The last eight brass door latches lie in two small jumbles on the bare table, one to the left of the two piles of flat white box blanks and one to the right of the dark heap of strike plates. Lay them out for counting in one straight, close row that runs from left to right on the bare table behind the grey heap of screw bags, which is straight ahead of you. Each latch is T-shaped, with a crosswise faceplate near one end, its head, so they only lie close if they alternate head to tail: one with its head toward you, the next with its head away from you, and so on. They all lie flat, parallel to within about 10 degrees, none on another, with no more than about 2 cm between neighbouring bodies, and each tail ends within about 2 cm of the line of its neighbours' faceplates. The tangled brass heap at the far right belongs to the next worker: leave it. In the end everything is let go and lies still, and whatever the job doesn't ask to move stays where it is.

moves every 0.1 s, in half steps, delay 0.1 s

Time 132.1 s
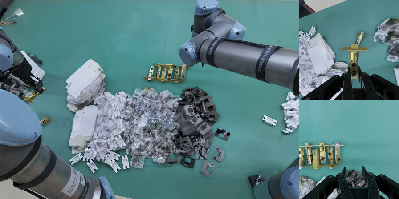C560 R536690399501600500599499483045 L355674366500599485413508548021

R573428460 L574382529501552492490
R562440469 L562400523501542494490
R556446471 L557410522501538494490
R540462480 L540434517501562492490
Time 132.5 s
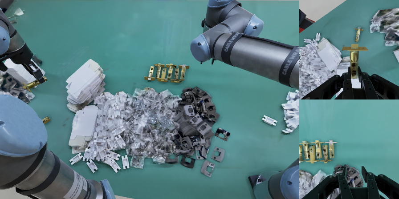C560 R546680394501600500599499483045 L364659370500599485427511567021

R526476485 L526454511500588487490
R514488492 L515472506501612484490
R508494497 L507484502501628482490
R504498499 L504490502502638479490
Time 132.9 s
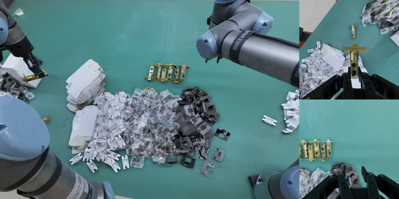C560 R548677392501600500599499483045 L367654371500599485451513586021

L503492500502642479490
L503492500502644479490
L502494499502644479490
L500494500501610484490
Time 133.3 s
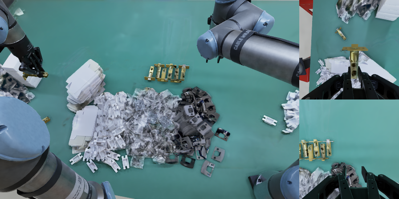C560 R549677392501600500599499483045 L368654372501599485508515599021

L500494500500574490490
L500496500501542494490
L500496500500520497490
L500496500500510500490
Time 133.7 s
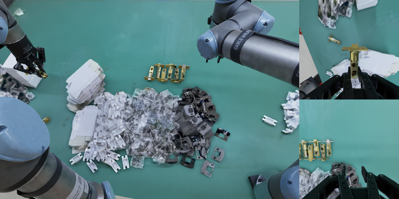C560 R549677392501600500598499483045 L368654372501599485545513588021

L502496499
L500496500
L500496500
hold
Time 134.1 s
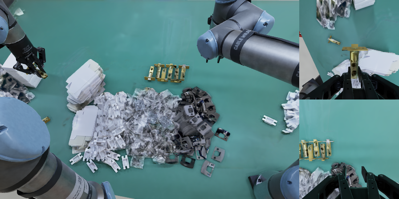C560 R549677392501600500598499483045 L368654372500599485547513587021

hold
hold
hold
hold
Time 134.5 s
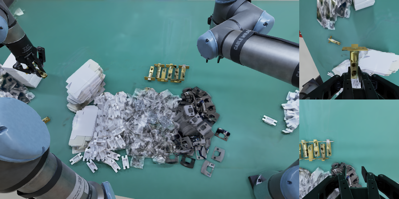C560 R549677392501600500598499483045 L368653372500599485547513587021

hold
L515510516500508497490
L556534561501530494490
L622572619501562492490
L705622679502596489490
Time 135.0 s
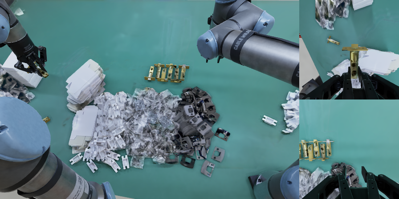C560 R549677392501600500598499483045 L371655375500599485553512584021

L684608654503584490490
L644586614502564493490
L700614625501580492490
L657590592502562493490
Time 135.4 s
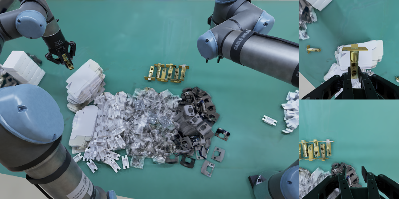C560 R549677392501600500598499483045 L390666392499599486576510564021

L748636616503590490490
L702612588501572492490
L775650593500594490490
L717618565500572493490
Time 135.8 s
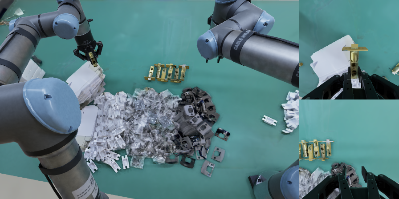C560 R549677392501600500598499483045 L415679405498599488593506537021

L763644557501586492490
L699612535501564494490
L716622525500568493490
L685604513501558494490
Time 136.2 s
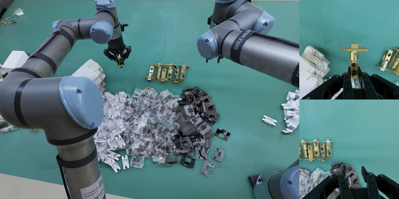C560 R549677392501600500598499483045 L446696413497599489600503502021

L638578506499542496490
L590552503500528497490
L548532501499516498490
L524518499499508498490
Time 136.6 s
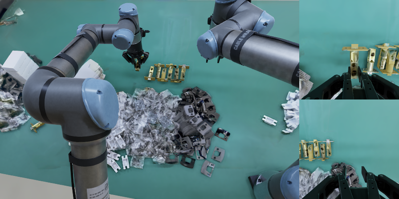C560 R549677392501600500598499483045 L461704413497599489599501486021

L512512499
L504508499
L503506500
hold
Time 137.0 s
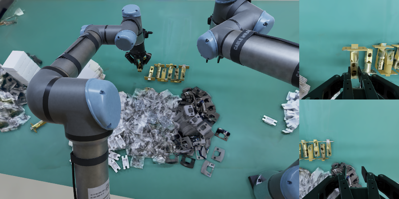C560 R549677392501600500598499483045 L463706413497599489599501483021

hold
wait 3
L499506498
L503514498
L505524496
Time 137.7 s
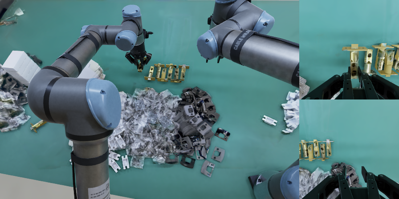C560 R549677392501600500598499483045 L463706413498599489599501483021

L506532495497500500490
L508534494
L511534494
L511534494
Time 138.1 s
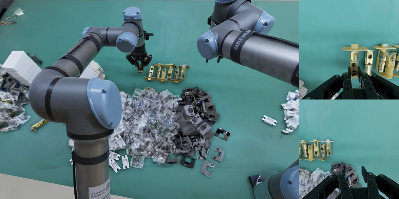C560 R549677392501600500598499483045 L464710413498599489599500483021

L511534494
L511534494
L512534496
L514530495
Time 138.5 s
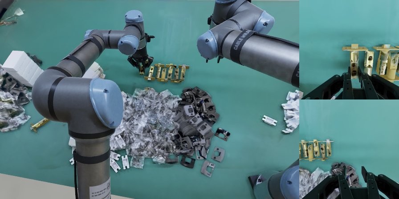C560 R549677392501600500598499483045 L465713413498599488599500483021

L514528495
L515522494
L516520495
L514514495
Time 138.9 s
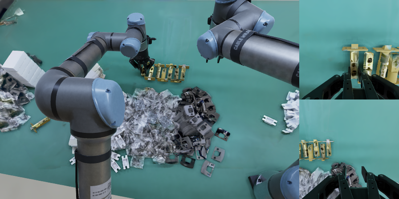C560 R549677392501600500598499483045 L467716413498599488599500483021

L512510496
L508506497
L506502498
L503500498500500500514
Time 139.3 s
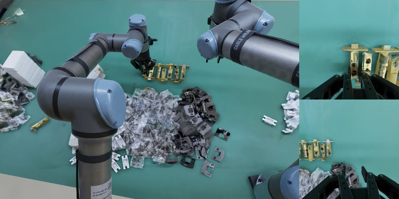C560 R549677392501600500598499483045 L468717412498599488599500483021

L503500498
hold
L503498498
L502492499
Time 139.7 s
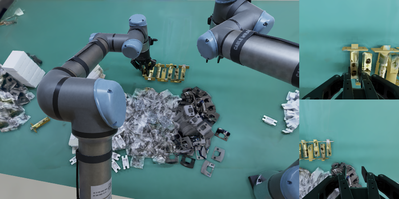C560 R549677392501600500598499483045 L468717412498599488599500483028

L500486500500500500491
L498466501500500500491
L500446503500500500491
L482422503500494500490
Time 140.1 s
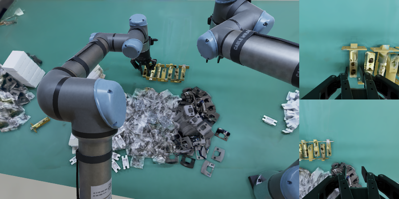C560 R549677392501600500598499483045 L469715412498599488599500483030

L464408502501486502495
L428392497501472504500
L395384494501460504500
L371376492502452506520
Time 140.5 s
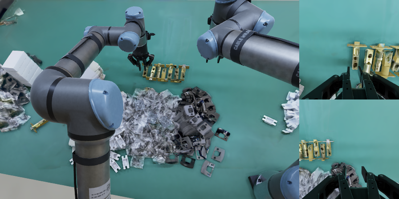C560 R549677392501600500598499483045 L465706412498599488599501488025

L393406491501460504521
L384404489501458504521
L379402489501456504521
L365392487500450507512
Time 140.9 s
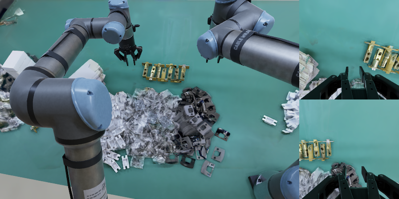C560 R549677392501600500598499483045 L451694412498599488600503506039

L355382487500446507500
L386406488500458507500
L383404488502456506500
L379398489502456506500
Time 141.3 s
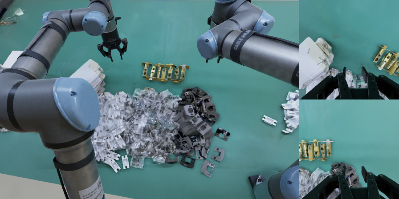C560 R549677392501600500598499483045 L436682410498599487596505526045

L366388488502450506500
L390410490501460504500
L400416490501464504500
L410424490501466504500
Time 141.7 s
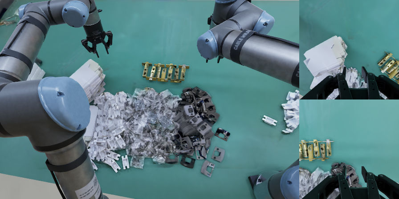C560 R549677392501600500598499483045 L420669409498599488589507545045

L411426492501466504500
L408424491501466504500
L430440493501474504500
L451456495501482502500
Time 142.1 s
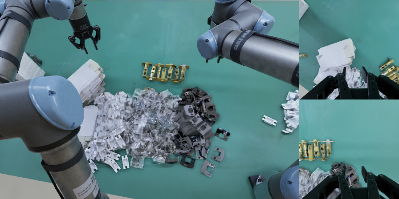C560 R549677392501600500598499483045 L410661408498599487582509557045

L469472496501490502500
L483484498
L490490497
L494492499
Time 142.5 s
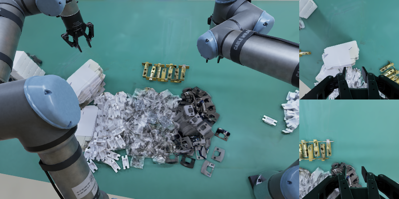C560 R549677392501600500598499483045 L407658408498599488579509560045

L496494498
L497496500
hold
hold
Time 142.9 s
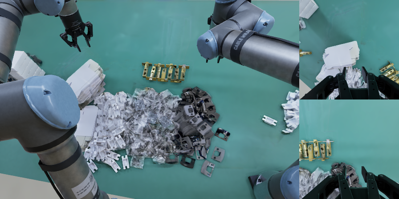C560 R549677392501600500598499483045 L406657408498599488579509561045

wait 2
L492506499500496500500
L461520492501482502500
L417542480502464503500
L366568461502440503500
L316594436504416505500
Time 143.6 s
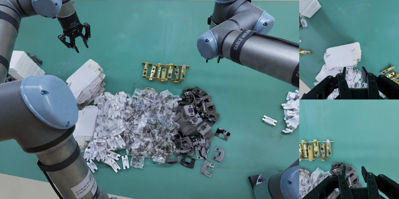C560 R549677392501600500598499483045 L402659407498599488575509566045

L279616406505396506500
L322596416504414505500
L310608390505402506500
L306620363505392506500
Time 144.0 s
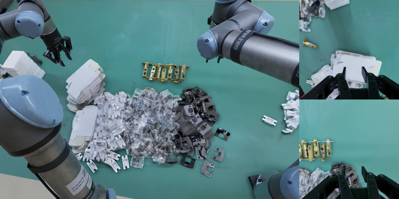C560 R549677392501600500598499483045 L379671399500599490546509588045

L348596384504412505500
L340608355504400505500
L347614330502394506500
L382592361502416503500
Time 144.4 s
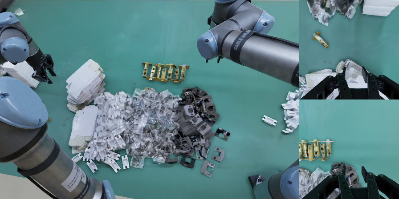C560 R549677392501600500598499483045 L355685381501600492502508600045

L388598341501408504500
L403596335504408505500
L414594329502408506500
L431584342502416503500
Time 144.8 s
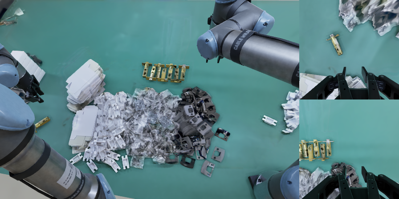C560 R549677392501600500598499483045 L341696362502600493463507593045

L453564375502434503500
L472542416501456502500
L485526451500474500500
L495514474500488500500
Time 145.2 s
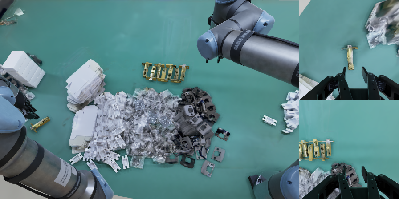C560 R549677392501600500598499483045 L336703349502600495442506581045

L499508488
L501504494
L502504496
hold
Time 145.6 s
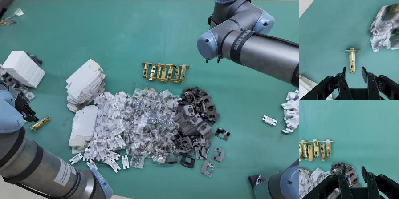C560 R549677392501600500598499483045 L335704346502600495439506579045

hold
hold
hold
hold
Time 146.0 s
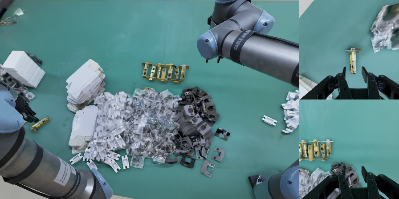C560 R549677392501600500598499483045 L335705346502600495439506579045

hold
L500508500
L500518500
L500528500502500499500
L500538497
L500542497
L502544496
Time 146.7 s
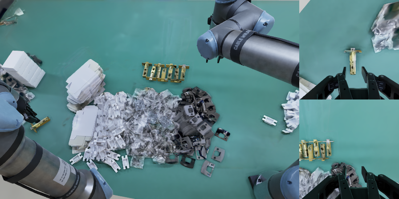C560 R549677392501600500598499483045 L335708346503600495439505579045

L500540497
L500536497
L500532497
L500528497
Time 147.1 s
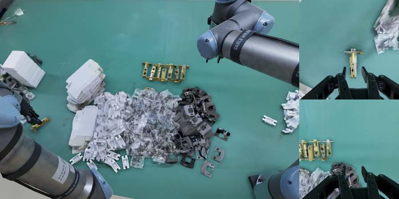C560 R549677392501600500598499483045 L335712346503600496439505579045

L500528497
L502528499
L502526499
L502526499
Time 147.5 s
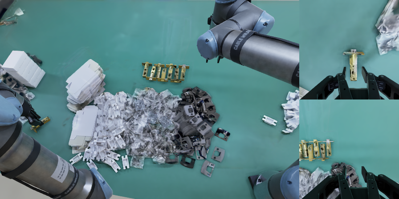C560 R549677392501600500598499483045 L335715346503600496439505579045

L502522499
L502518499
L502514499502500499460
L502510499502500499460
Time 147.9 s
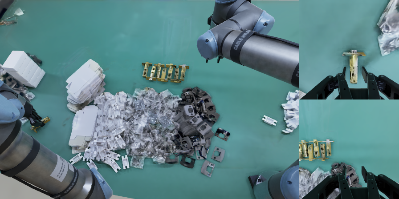C560 R549677392501600500598499483045 L336717346503600496439505579045

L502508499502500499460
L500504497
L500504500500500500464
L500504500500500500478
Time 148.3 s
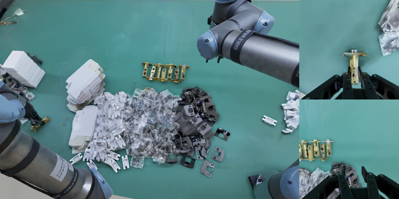C560 R549677392501600500598499483045 L336718346503600497439505579021

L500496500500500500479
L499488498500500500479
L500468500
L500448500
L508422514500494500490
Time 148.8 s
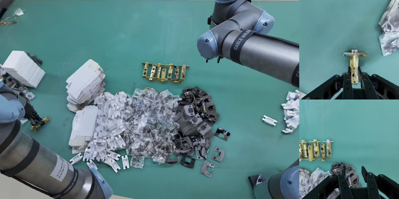C560 R549677392501600500598499483045 L336717345503600496439505579021

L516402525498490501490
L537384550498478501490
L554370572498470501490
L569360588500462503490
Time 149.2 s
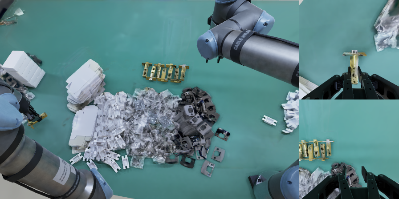C560 R549677392501600500598499483045 L338707348504600496436505576021

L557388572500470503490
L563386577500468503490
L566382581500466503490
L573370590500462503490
